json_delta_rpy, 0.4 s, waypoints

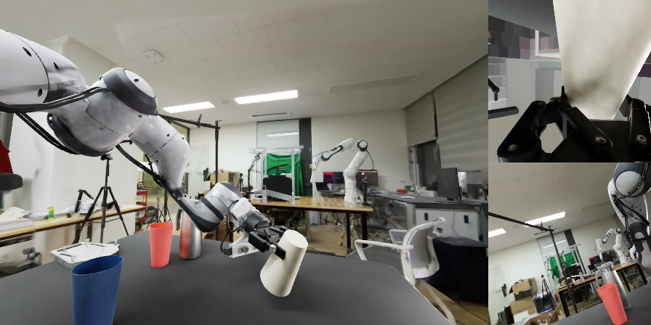R 555 -242 153, -49 -84 -23, 86 -50 -2, 65. Camera 82 -324 340, 91 42 8, 42 -91 1

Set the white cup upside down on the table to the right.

{"arm": {"position": {"x": -2.4, "y": -0.5, "z": -1.5}, "rotation": {"roll": -0.5, "pitch": 0.4, "yaw": 0.0}, "grip": 0.29}}
